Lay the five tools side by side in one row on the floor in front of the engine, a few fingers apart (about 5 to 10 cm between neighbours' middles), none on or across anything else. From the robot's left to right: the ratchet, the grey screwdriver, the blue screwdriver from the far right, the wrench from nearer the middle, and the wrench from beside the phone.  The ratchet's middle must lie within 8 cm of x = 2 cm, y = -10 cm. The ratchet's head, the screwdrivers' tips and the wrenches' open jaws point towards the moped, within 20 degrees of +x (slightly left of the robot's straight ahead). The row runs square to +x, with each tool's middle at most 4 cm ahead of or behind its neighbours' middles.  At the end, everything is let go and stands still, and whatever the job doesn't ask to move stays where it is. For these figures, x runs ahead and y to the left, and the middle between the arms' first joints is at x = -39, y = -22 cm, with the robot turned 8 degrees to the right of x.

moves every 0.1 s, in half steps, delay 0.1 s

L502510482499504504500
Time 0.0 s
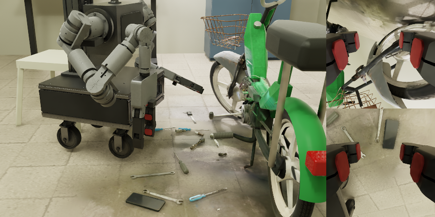C520 R479662609497600501467500406106e436598588 L560668810589535469519534592106e479595900

L501524461501510508500
L503538437502514512500
L505550420502518516500e511506494
L507554408500520519500e516506492
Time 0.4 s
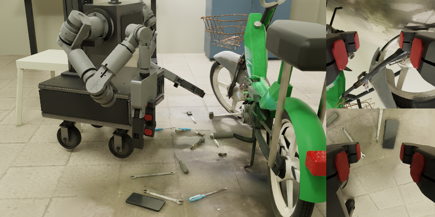C520 R479662609497600501467500406106e436598588 L560675798582543462523536590106e482595899

L505560407499522522500
L506558404497522520500
L505558407497520520500e533518480
L500556411497516527500e532518478
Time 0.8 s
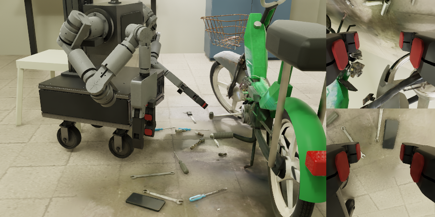C520 R479662609497600501467500406106e436598588 L563686779569553451529542586106e489598896

L495554415494514532500
L488548426491506539500
L483544434491500546500
L472540451494490553500
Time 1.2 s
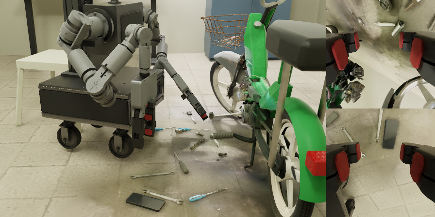C520 R479662609497600501467500406106e436598588 L560698763549567445518554582106e499601889

L470530464497482556500e565502462
L468526471501476557500e556512450
L464524471503472556500
L471518468508468552500
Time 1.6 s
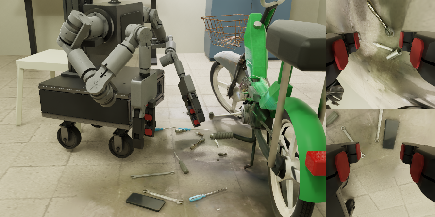C520 R479662609497600501467500406106e436598588 L553703755527582450481555581106e513604877

L476514464514464550500
L481508460521460541500e539556350
L489502457527458535500e522558324
L489500453530458530500
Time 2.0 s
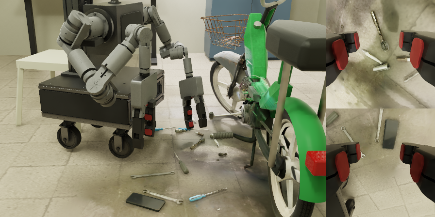C520 R479662609497600501467500406106e436598588 L548706748510595469443531576106e523609849

L495494451532458523500
L500492453530460517500e494492313
L500494460528464513500e479482331
L499498473522474509500
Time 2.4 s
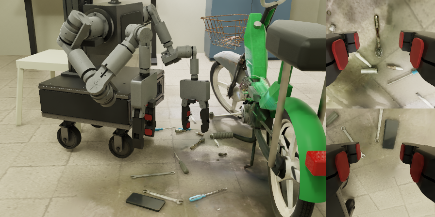C520 R479662609497600501467500406106e436598588 L546706739501600493419505559106e525609815

L502496476517482505500
L507498491509490501500
L508498497
L507502502
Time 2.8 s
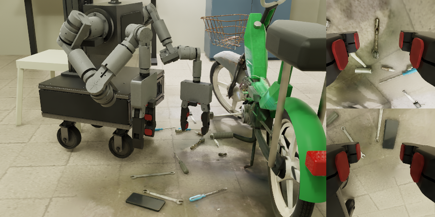C520 R479662609497600501467500406106e436598588 L545705735499600499415499552106e524605800

L506502504
L508502505
L508502505
L505502502
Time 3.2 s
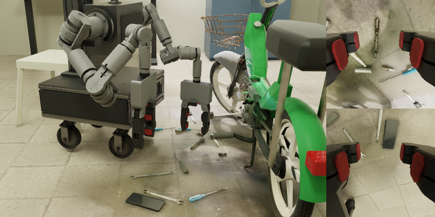C520 R479662609497600501467500406106e436598588 L546705736499600500415499552106e524605800

hold
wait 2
L509510514
L516520526500504500500
L524532542500506500500
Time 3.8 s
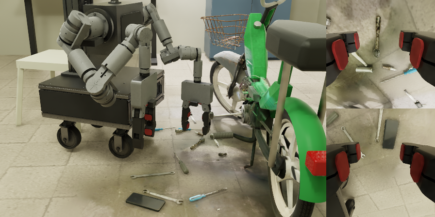C520 R479662609497600501467500406106e436598588 L549707738500600500415500553106e524606803

L530540553500506500500
L533546556500506500500e493524541
L530550553500506500500e489524536
L520556537
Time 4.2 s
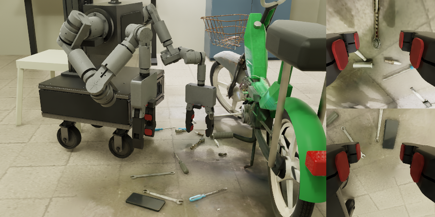C520 R479662609497600501467500406106e436598588 L555716748500600499418500557106e524609810

L513558525500502500500
L506550511
L501542502
L500526500
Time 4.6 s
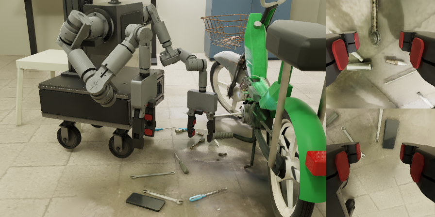C520 R479662609497600501467500406106e436598588 L557727752500600500418500558106e523611813

L499514498
L500506500
hold
Le492504495
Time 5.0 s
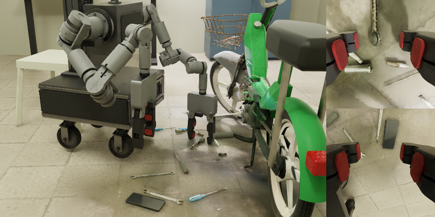C520 R479662609497600501467500406106e436598588 L557728752500600500419500558106e522611812

Le492504495
hold
hold
hold
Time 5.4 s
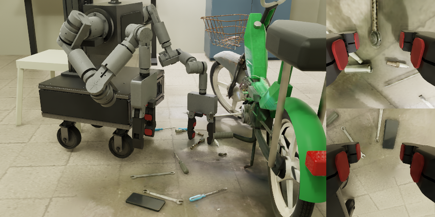C520 R479662609497600501467500406106e436598588 L557728752500600500419500558106e522612811

L508504493500500500460
L517510488500500500460
L500500500500500500460
L500500500500500500460
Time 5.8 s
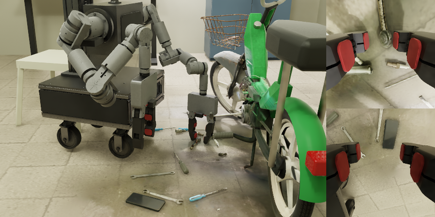C520 R479662609497600501467500406106e436598588 L557727751499600500418500558025e522611810

L506510504499500498483
L499500504
Le499502503
L511510494
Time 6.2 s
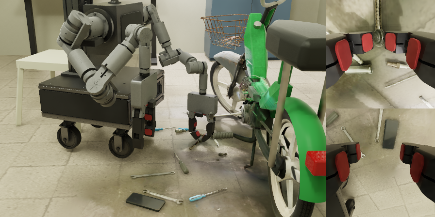C520 R479662609497600501467500406106e436598588 L557728751500600499418500558010e522611810

L522518486502502499497
L517508489
L505492496
L500488500
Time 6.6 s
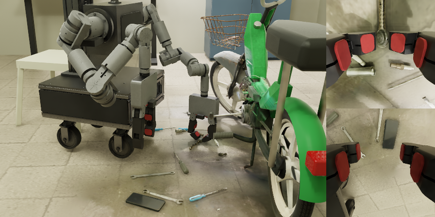C520 R479662609497600501467500406106e436598588 L559730750500600501419499559002e523609807

L500490500
L500496500
hold
hold
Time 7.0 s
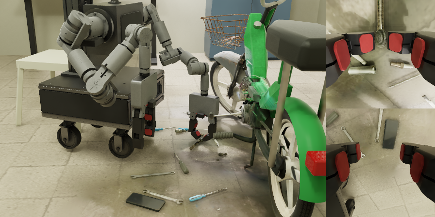C520 R479662609497600501467500406106e436598588 L559729750500600501419499559003e523609808

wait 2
L499500496500512500498
L496500495500522500498
L493500492500538500498
L491500488500548500498
L491500488500554500498
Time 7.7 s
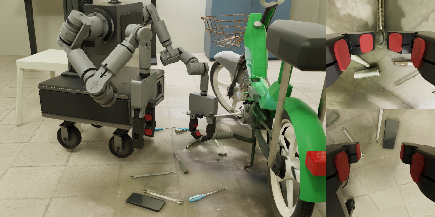C520 R479662609497600501467500406106e436598588 L558729749500600501436499577003e524608807

L491500488500558500498
L490500484500558500498
L488500479498558501498e490502484
L482498473498558501498e484504478
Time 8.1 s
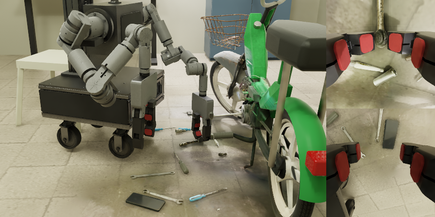C520 R479662609497600501467500406106e436598588 L556729746500600500475500597003e525607806

L476500468500556500498
L471500461500548500498
L468500454500542500498
L472500459500534500498e479496459
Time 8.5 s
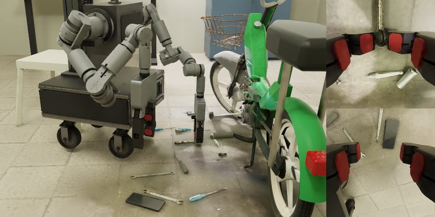C520 R479662609497600501467500406106e436598588 L550729738500600500511500599003e522606801

L476502464500528500498e476500464
L486508479500516500498
L492512490500506500498
L499508496
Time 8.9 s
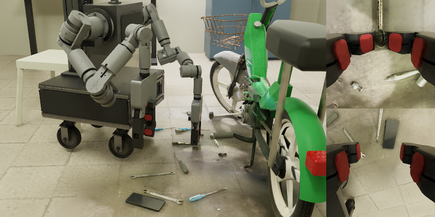C520 R479662609497600501467500406106e436598588 L547730733500600500524500597003e520606795

hold
hold
hold
L500494500500500500540
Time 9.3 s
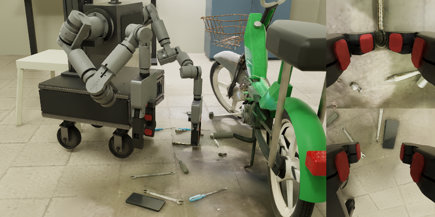C520 R479662609497600501467500406106e436598588 L547730733500600500524500597003e519605795

L500488500500500500540
L498478501500500500540
L498470501500500500540
L500460500500500500540
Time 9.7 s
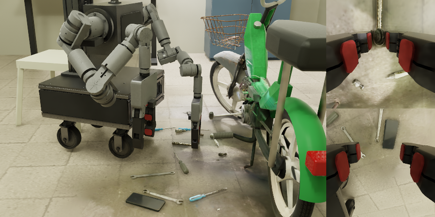C520 R479662609497600501467500406106e436598588 L547726732500600499525501597079e520606796

L501454502500500500527
L503440525494500502512e504524547
L504428547488500502500e505538583
L510438581482498504500
